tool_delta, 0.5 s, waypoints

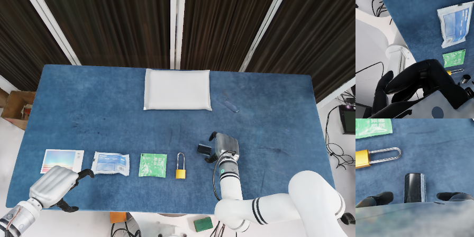R 142 849 229, -60 79 14, 25 1 97, 67, tips -20 84 130, -31 139 144, -33 83 89, -45 83 72, -61 80 64. L -258 726 64, 47 87 -17, 35 -1 94, 86, tips 4 77 137, 15 150 145, 23 84 90, 37 81 75, 53 79 68. Camera 885, 3 92 38, 100 -3 0

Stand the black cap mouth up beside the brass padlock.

R492499519500500500497t500499501i500500500 L500500500500500500506t500501499i500500500
